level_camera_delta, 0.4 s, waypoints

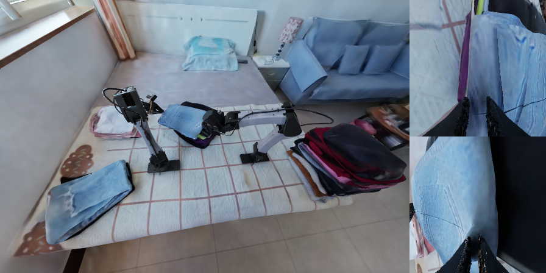R 30 579 478, -45 66 60, 66 70 -28, 9. L -283 624 626, 79 57 23, 62 -74 -28, 19. Camera 758, 5 83 55, 100 -6 0

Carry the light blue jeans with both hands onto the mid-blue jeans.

R500500500500500500494 L514502496498502501493
